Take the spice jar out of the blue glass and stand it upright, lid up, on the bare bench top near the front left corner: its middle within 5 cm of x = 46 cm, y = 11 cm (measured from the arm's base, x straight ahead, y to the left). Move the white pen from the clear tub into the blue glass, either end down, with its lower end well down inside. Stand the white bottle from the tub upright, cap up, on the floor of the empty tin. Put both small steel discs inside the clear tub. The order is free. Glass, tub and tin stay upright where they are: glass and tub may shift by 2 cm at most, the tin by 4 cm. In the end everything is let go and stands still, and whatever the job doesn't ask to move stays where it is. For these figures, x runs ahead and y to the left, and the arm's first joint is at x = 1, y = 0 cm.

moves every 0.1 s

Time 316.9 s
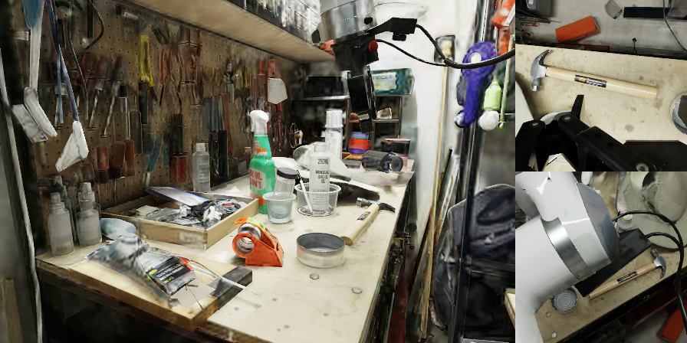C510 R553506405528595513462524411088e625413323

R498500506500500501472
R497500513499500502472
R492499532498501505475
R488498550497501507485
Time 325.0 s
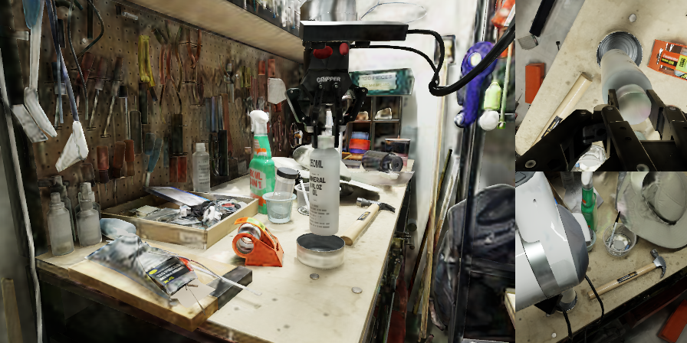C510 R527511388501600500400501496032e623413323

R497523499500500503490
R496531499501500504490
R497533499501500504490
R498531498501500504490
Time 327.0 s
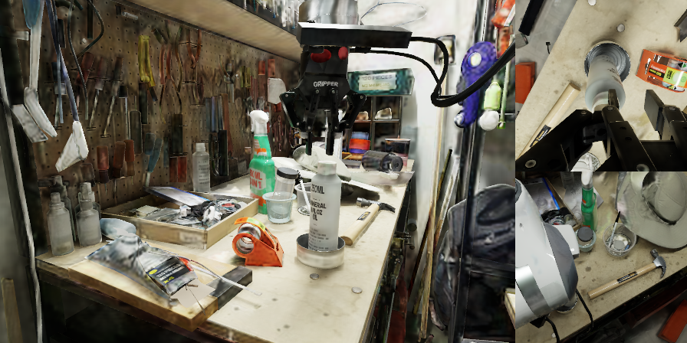C510 R523514380497600502400497495032e625413321

R485530437497501496500
R490545447497502496500
R496563473498502498500
R499577493498502499500
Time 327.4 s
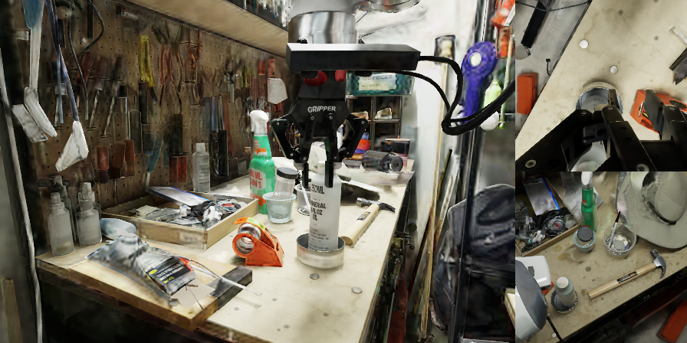C510 R520526365500600501400500495032e622414321

R501580506
R502577511
R501558512
R500542511
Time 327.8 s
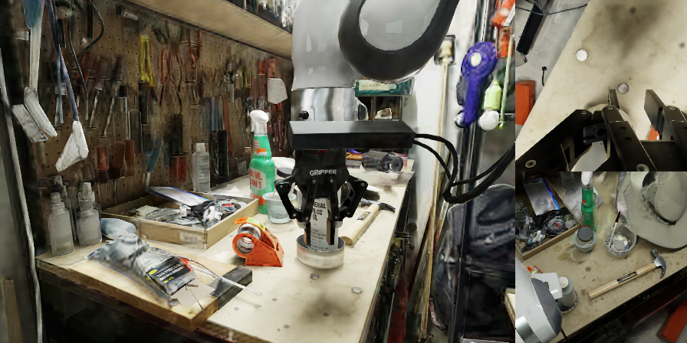C510 R521547366500600499400500497032e612415327

R498523509
R498510507
R499503507
R499501506
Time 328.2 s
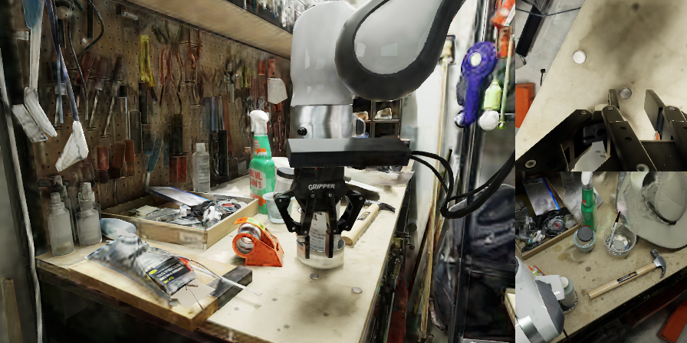C510 R521551366500600499400500497032e609415329

R499501506
R499501506
R499501506
R499501504
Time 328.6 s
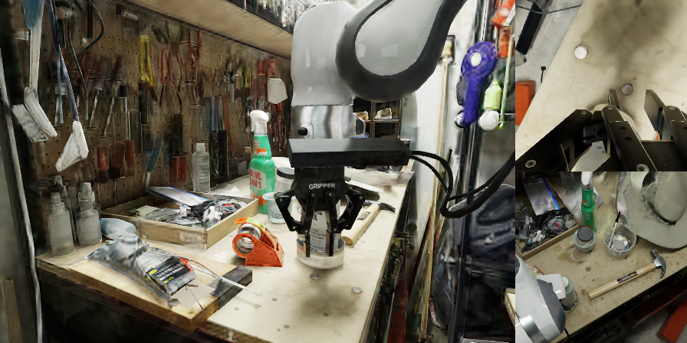C510 R521551368500600500400500497032e609415329

R498501502
R497501500
R497501499
hold
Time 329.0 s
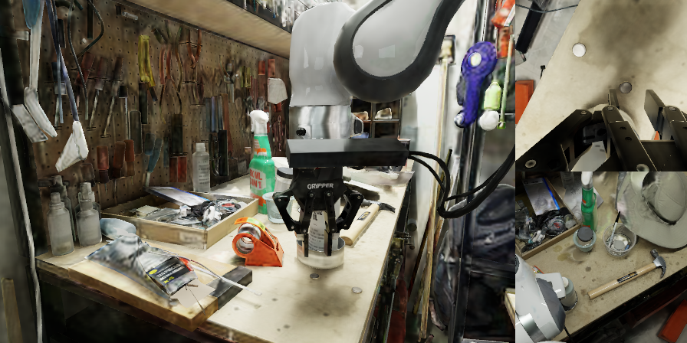C510 R520551368500600500400500496032e608416330

hold
hold
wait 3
R501509499
R501519499
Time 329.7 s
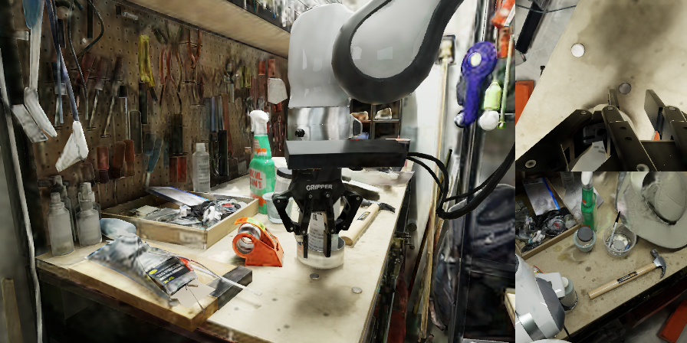C510 R520551368500600500400500496032e608416330

R501526499
R501530499
R502524499
R502517499
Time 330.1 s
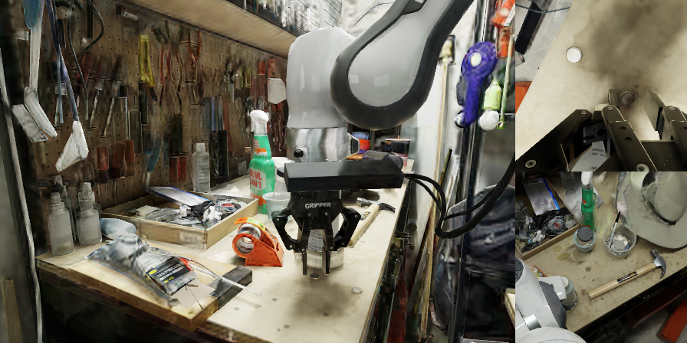C510 R520559368501600499400501495032e603417333

R502510499
R502505499
R502503499
R502503499
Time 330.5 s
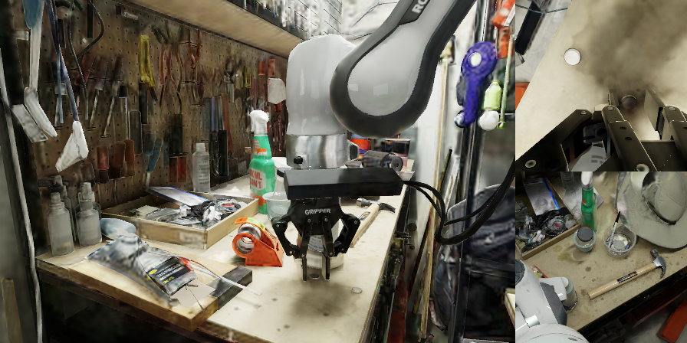C510 R520561368501600499400501495032e601418334

R502504499
R502505499
R502504499
R503504499
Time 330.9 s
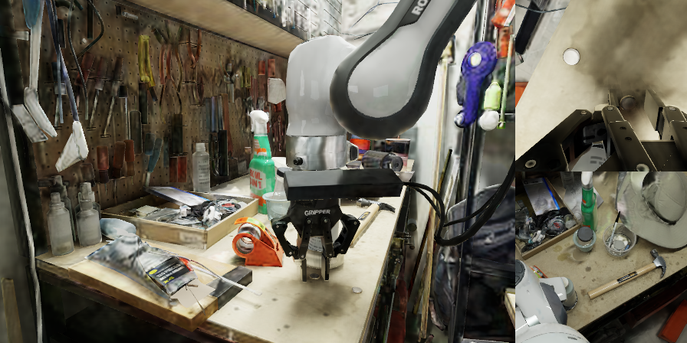C510 R520561368501600499400501495032e601418334

R503504499
R503504499
R503504499
R503504499
R504504499
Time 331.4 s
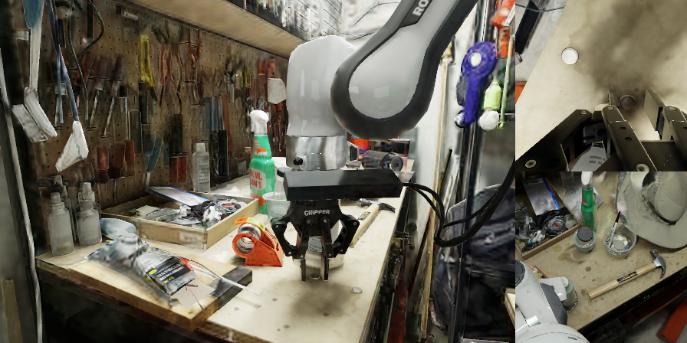C510 R519561368500600500400500495032e601418334

R504504498
R504503498
R504504498
R504503498
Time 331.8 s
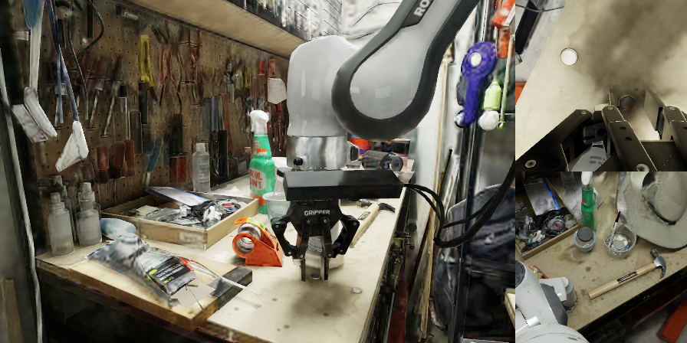C510 R519561368500600500400500496032e601418334

R504503498
R504503498
R504501498
R504498498
R504499498500501499468
R504499498500501499468
R505497498500500499471
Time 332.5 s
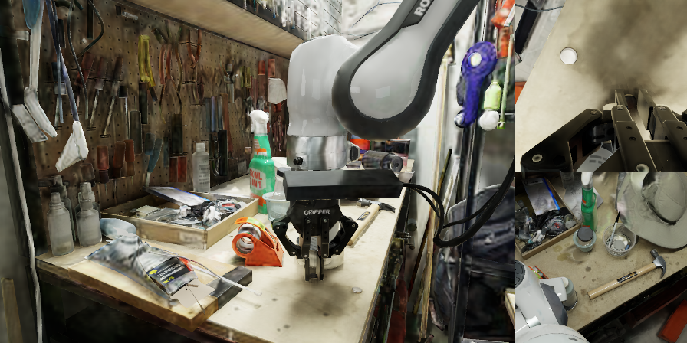C510 R519561368500600500400500496016e601418334

R505497498500500499481
R505489498500500499486
R505481498500500499486
R513465494500500499486
R521450490
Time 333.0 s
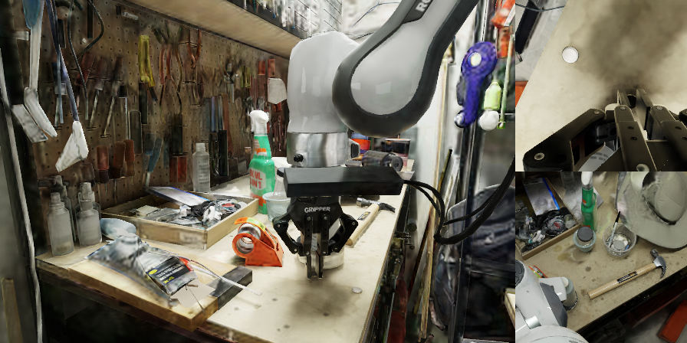C510 R520559368500600500400500496014e604417332

R537432485
R551420480
R562426490
R569437502498498502490
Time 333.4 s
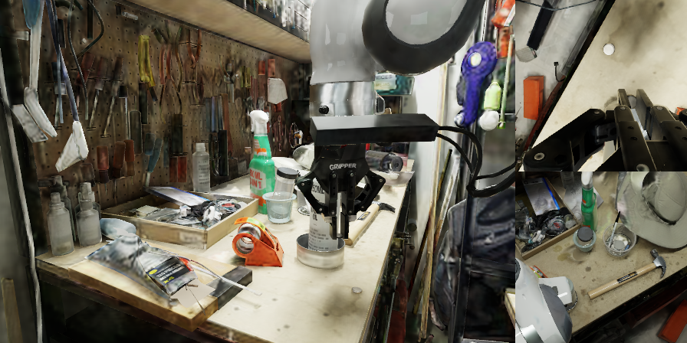C510 R531541368502600503400502497014e620414322

R569459528497497502490
R566476547497496502490
R550488566497495501490
R535493577497494500490
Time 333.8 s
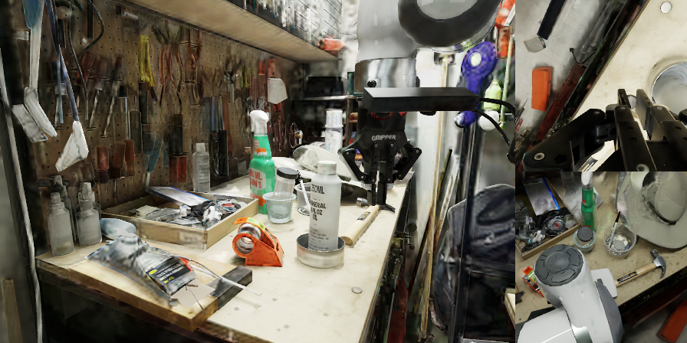C510 R550534383500600502400500495014e633414317

R514495584497493500490
R496496591497493500490
R481498596498493499490
R472500599498493498490
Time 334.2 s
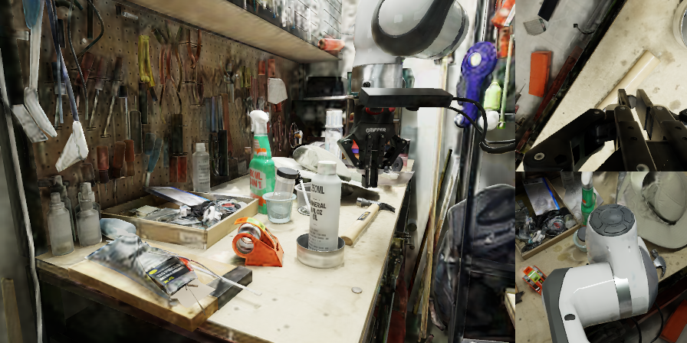C510 R553533409499600502400500491014e624414327

R466502599498493498490
R464502598497494499490
R465504592496494499490
R466505588495495500490
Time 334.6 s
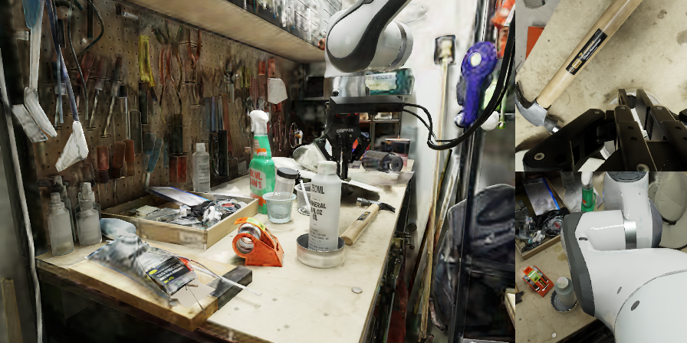C510 R546535437501600504401502487014e607419344

R471519566495495500490
R475532547495496501490
R481540525495496501490
R484541512496497502490
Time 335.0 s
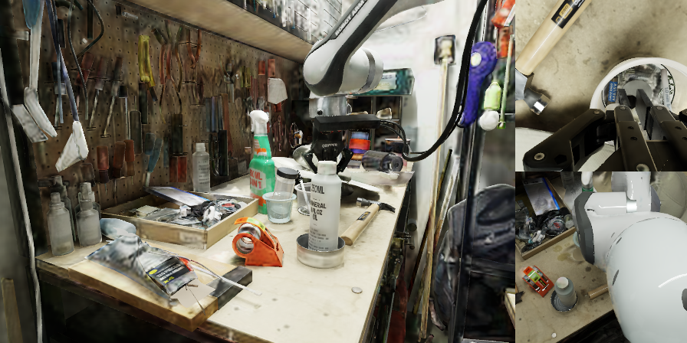C510 R543546451503600501401503484014e596427357

R486530507498498503490
R487519504499498503490
R487504503499498504490
R486495502499498504490
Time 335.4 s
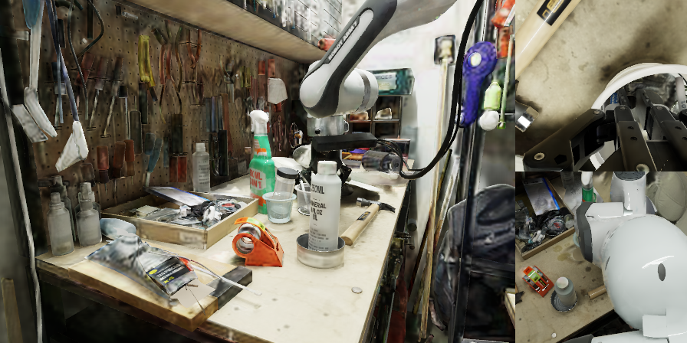C510 R543555452504600501401504484014e593431361

R486491502499498505490
R487492501498498504490
R488492501498498504490
R488492501499498504490
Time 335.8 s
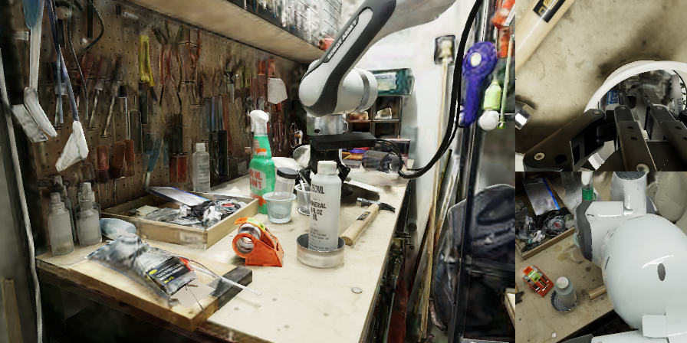C510 R542555452503600501401503484014e593431361

R490492500499499503490
R493495499
R497497498
R500498498
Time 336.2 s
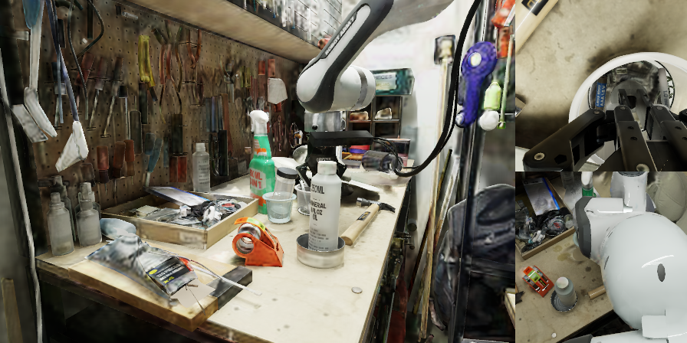C510 R539553453500600501402500483014e593431361

R501499498
R502499498
R501500498
hold
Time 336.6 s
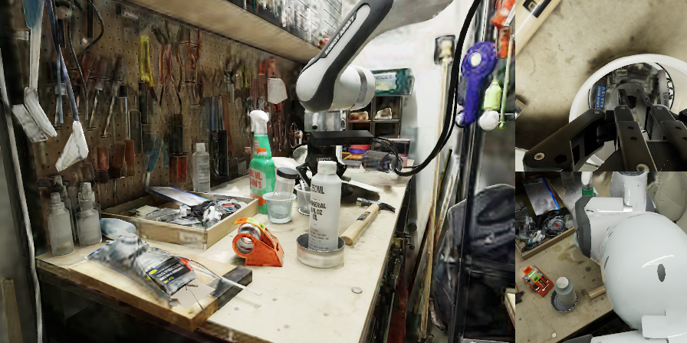C510 R539553452500600500402500483014e593431361

hold
hold
hold
R501500500500500500514
R501500500500500500509
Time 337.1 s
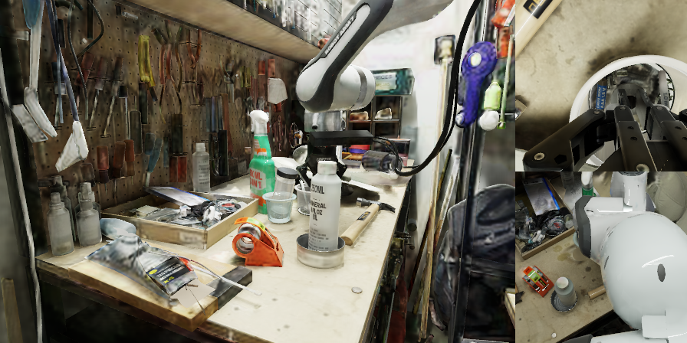C510 R540553452501600500402501483014e593431361

R501500500500500500509
hold
R501492500
R500484500
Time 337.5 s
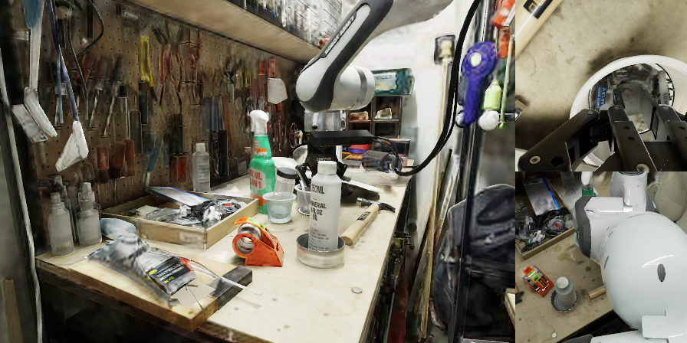C510 R539553452501600500402501483023e593431361

R500461500
R500439498
R490423487503499503540
R481416475506499506540
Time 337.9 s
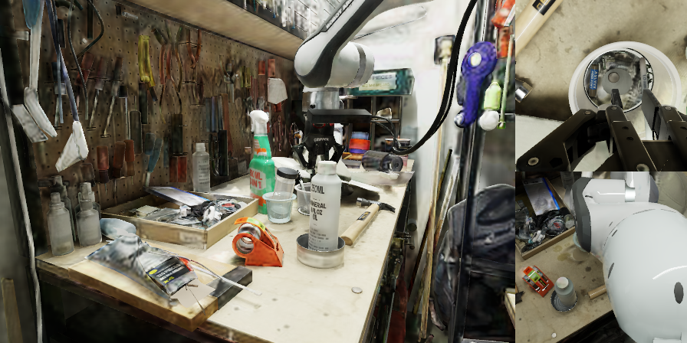C510 R536538452498600500402498482031e596428357

R467427458508498510540
R458441444510499512538
R461465443509499511529
R466482450509500511519
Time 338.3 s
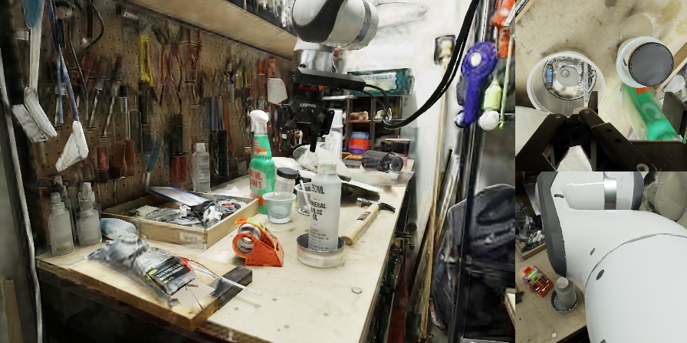C510 R522519439486599507403488478069e603420346

R480502469508501508509
R491515484506502505500
R499516494504502503500
R502511498503502502500
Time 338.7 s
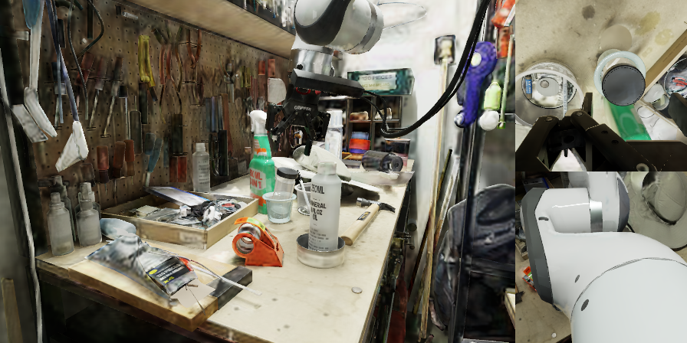C510 R518521433482598510404485477073e605419342

R500505500503502502500
R499502500503502502500
R499501500503502501500
R500501500503502501500
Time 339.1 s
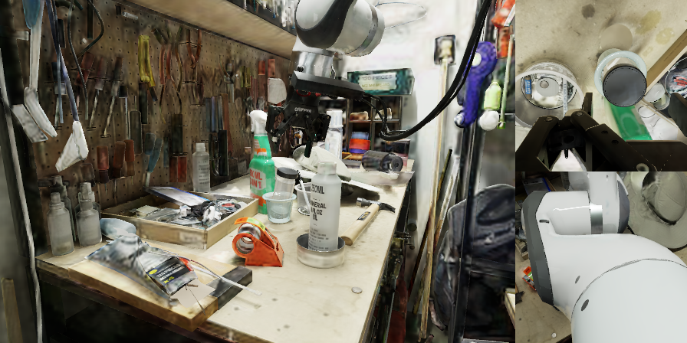C510 R517522433481598511404484478073e605419342

hold
hold
R502499499
R503498499
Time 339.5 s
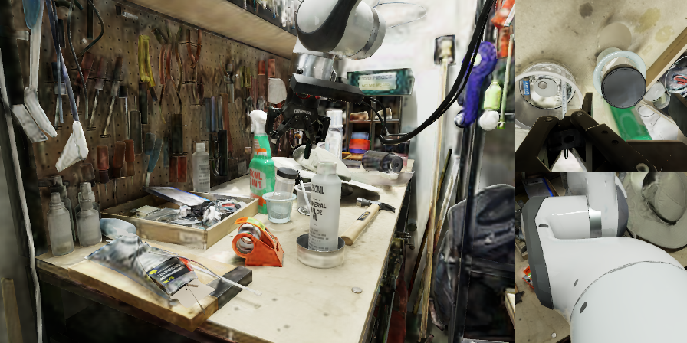C510 R517523433481597513404484479073e605419342

R502498500
R502498500
hold
hold
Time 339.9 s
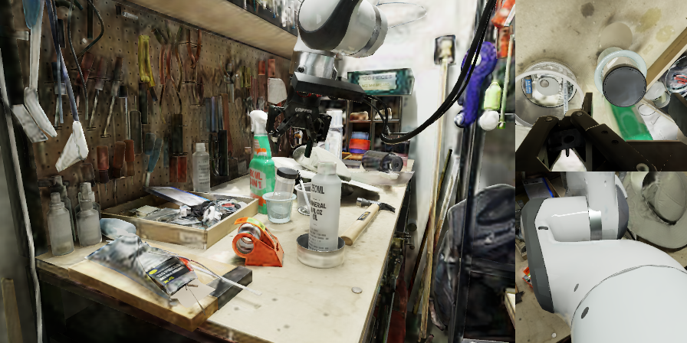C510 R518522433481597514404484478073e605418342

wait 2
R498508502
R497516503
R494528505
R491538508
R490537508
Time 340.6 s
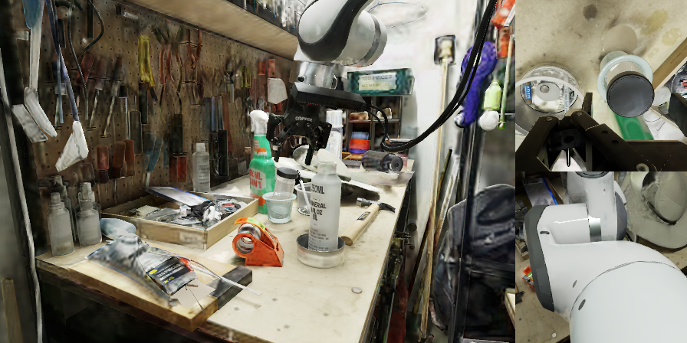C510 R518528433482597514404485478073e604419343

R489533508
R491521507
R492512506
R493505505500500502460
